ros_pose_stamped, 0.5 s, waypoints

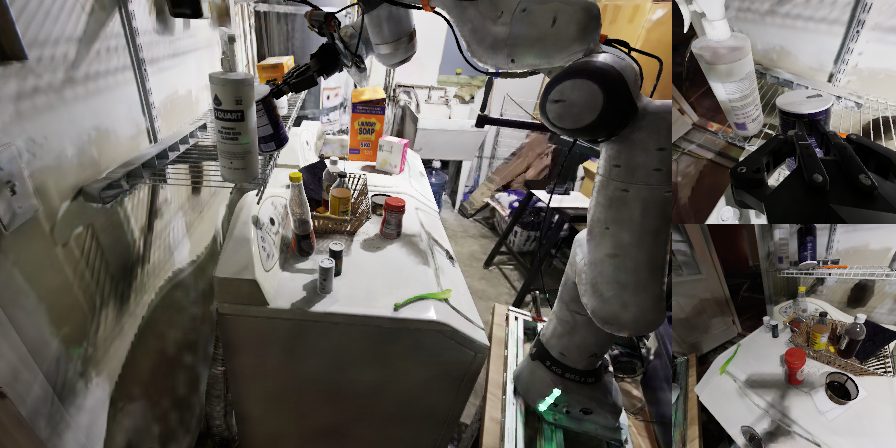R 737 -43 452, 60 63 -49, 73 -68 1, 14. Camera 267 662 621, 33 -78 -53, -90 -42 6
pose: {position: {x: 0.7374, y: -0.0430, z: 0.4517}, orientation: {x: -0.792, y: -0.344, z: -0.464, w: 0.198}}
gripper: {position: 0.0142}

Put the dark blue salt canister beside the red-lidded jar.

pose: {position: {x: 0.7400, y: -0.0426, z: 0.4514}, orientation: {x: -0.795, y: -0.342, z: -0.460, w: 0.199}}
gripper: {position: 0.0003}
